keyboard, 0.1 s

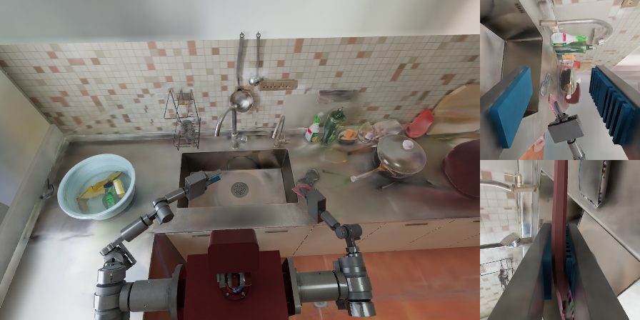R 327 1139 588, -33 41 85, 18 91 -37, 6. L -98 1042 618, 80 18 57, 18 -98 6, 45. Camera 1413, 1 83 56, 100 -1 0

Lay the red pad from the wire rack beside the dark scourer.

R> d21 r4 s11 k1 l3 x6 L> x1
